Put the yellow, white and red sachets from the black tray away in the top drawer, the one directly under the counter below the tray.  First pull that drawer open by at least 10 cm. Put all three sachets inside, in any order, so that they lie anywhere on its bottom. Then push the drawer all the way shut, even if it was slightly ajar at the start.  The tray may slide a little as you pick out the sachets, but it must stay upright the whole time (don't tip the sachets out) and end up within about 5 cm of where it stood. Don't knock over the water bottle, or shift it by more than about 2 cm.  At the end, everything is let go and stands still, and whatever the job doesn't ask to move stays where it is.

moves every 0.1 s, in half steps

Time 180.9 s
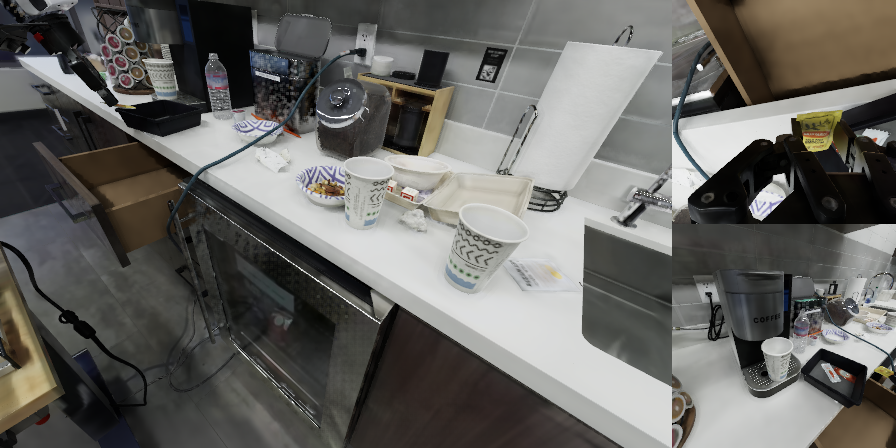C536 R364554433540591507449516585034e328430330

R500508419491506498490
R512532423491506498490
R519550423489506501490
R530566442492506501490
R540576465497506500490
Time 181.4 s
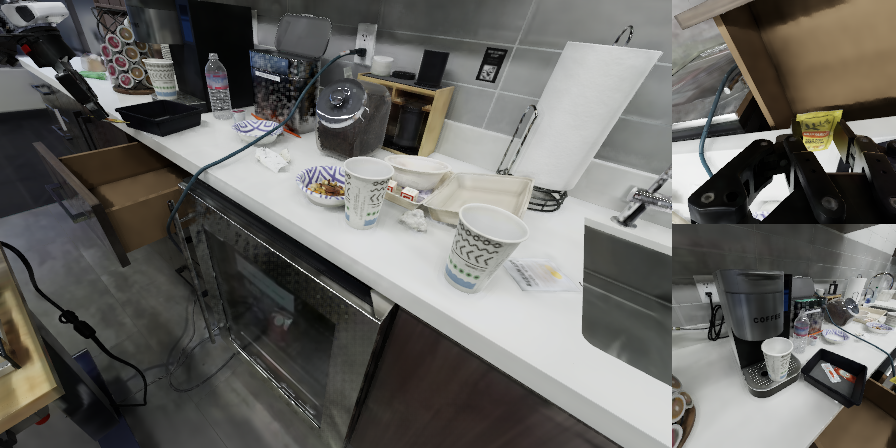C536 R365560422541591500451522585034e327430328

R548588484
R535572491
R531576496
R530576500
R536582505
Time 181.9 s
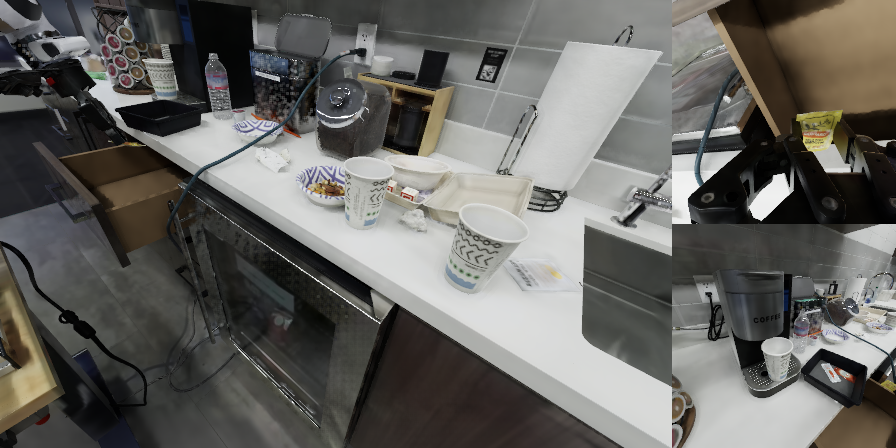C536 R371573420542591499452523585034e336431338

R525564507
R524570511502502507490
R527574514502502507490
R534582511
R538592509
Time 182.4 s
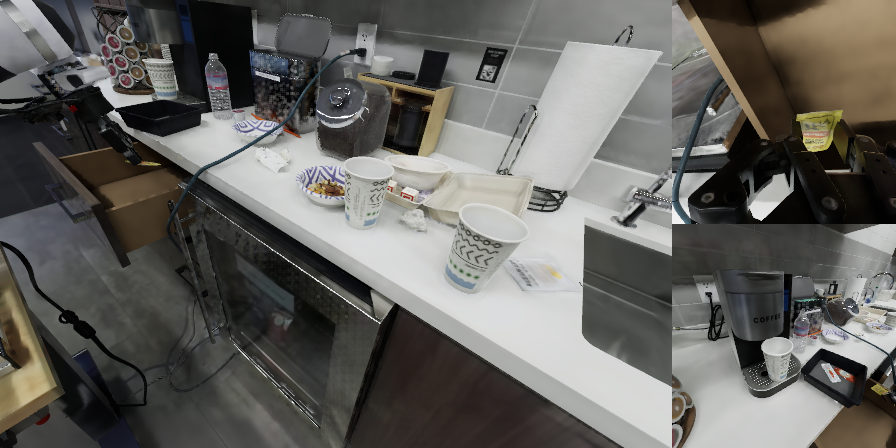C536 R377587420542591501452522585034e356436350

R537598511
R530588513
R526588515
R524586518
R522576520
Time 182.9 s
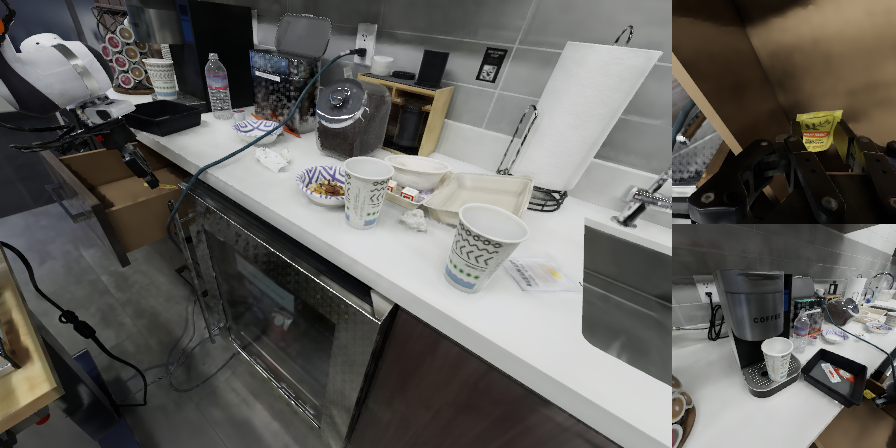C536 R383603421541591500452521585034e373447359

R521568519
R518558519e532548540
R515548517
R511534516
R508524516
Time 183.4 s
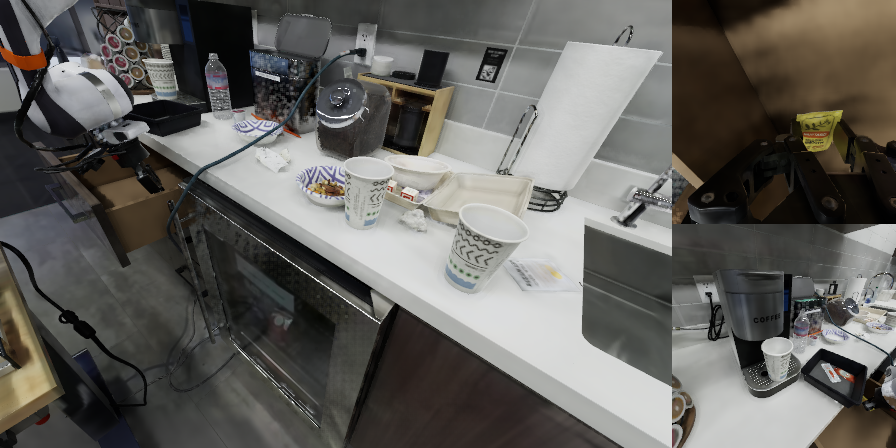C536 R386616423540592499452522585034e380457367

R507516513
R509512512
R510510510
R508508509
R507508511
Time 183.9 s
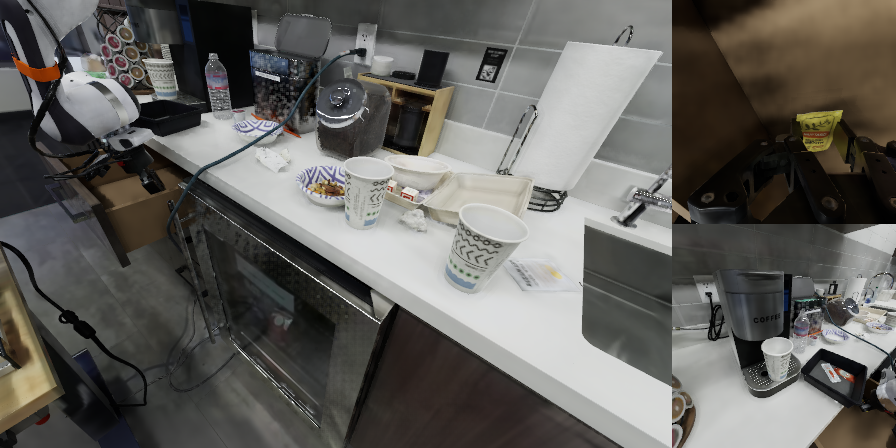C536 R387621424540592499452522585034e383461369

R505506509
R504500508501500498519
R505494506501500498519
R505492506503500500519
R504492505503500500514
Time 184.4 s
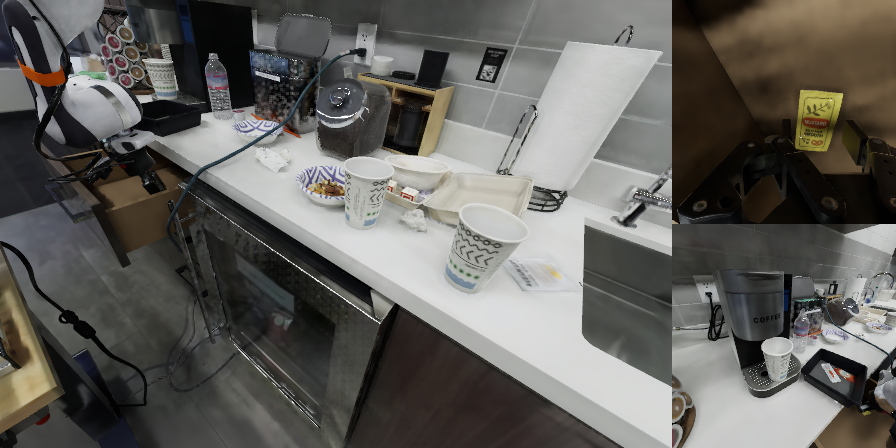C536 R387622425540592499452522585052e383463370

R504490505
R502488504
R502488504
R500490503
R500490500
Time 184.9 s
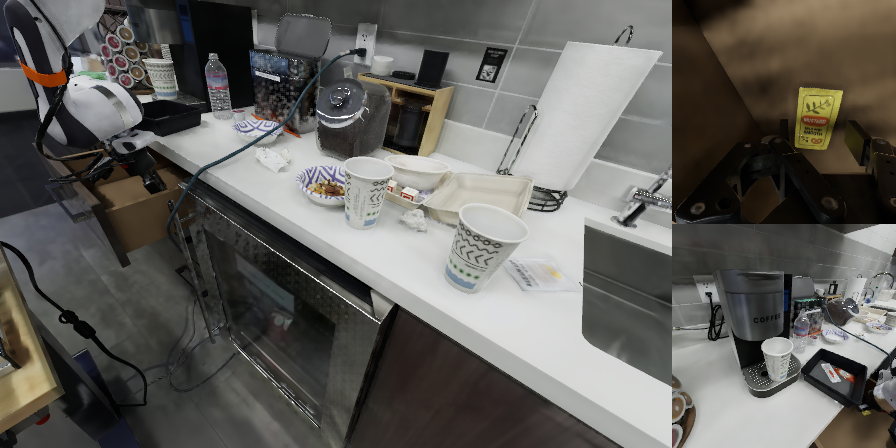C536 R388622425540591499453521585054e383463370

R500490500
R500490500
R498492499
R497494498
R496496495
R495498494
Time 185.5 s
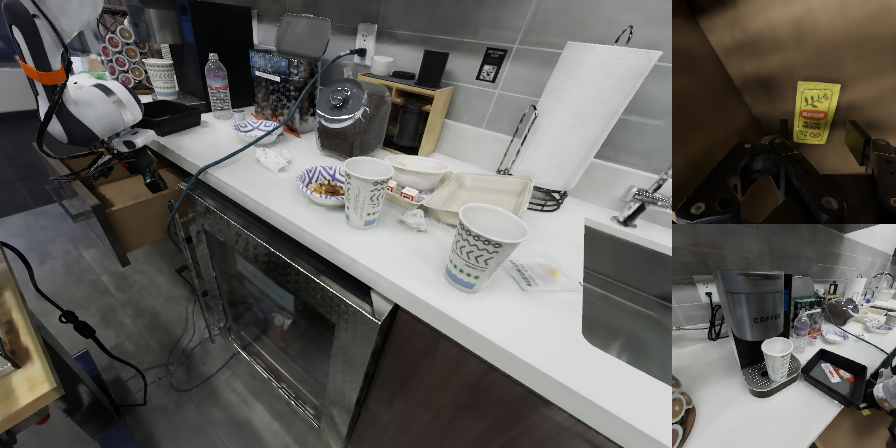C536 R388621426541591500453521586054e383462370

R496498492
R496500495
hold
hold
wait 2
R492472497
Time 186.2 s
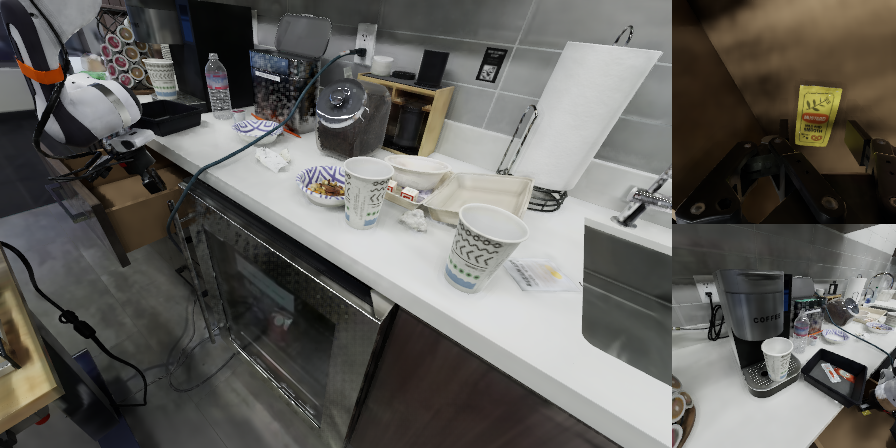C536 R387621425540591500452521585054e382461369

R485444493
R473404486
R466372476
R462348471
R463338463
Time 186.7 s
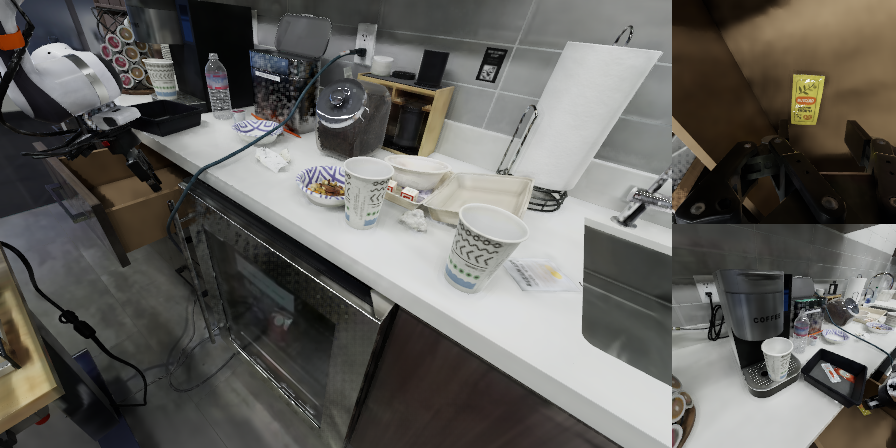C536 R381605425539592501453519586054e373449362

R461334465495498496500
R461336465495498494500
R454340474493498492500
R448344482490498490500
R441346495490498487500
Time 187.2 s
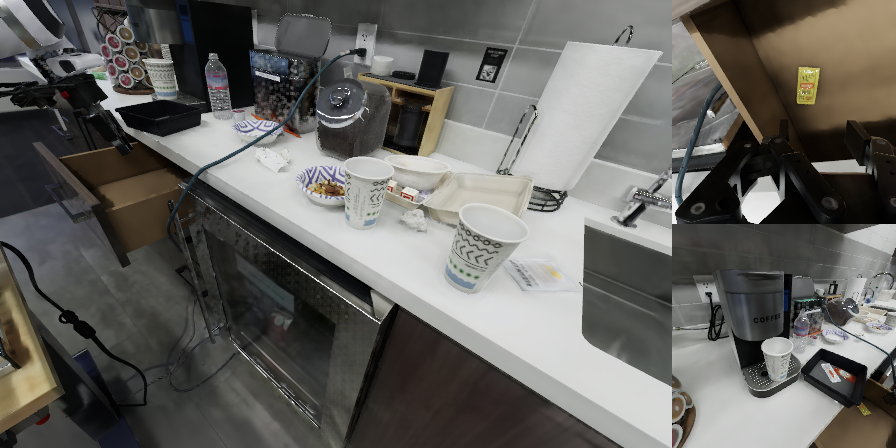C536 R370578422539592497454522586054e347433345

R439348503488498486500
R449366536490500497500
R462384569494502511500
R488424594497504523500
R506460603498504532500
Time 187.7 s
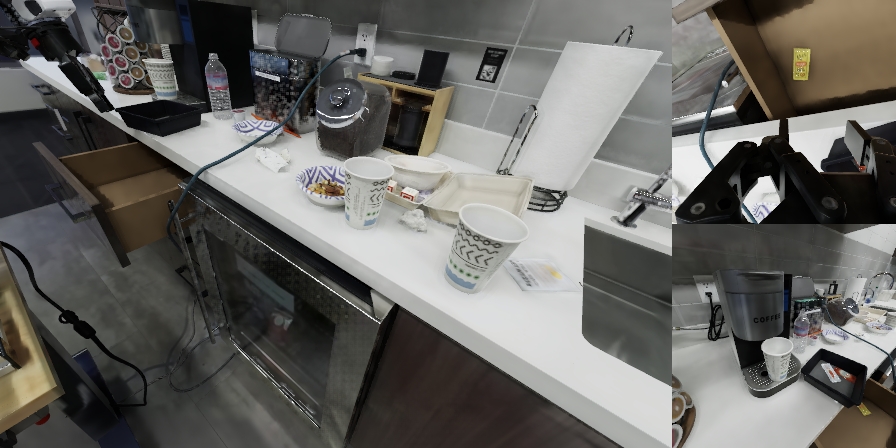C536 R364556430542591497456524587054e330431334

R518490605497506536500
R510510581494504534500
R511518584496504535500
R510518591497504536500
R513512604499504537500
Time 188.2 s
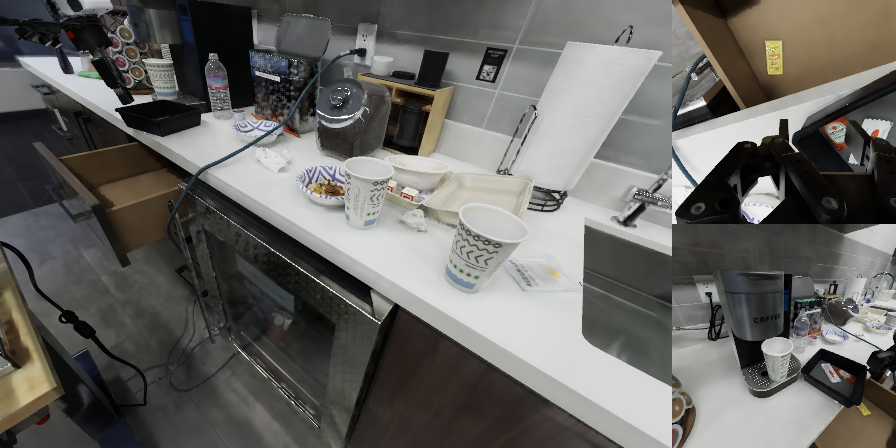C536 R369555444529596498456515589054e342432343

R508508585497504533500
R510510589497504533500
R509512586497504533500
R509510586497502533500
R510510579498502532500
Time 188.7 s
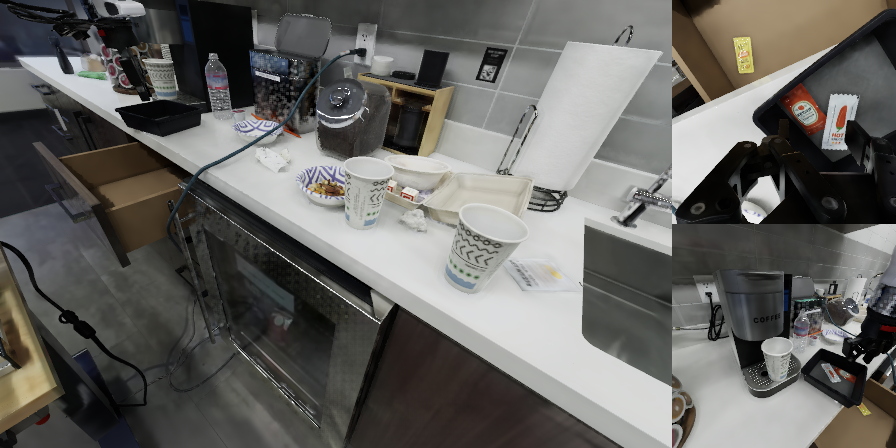C536 R374555457517599500458507590054e354436351

R505512562496502528500
R502512552496500525500
R499510544496500522500e539530541
R497508540497500520500e532528537
R497506536495500519500
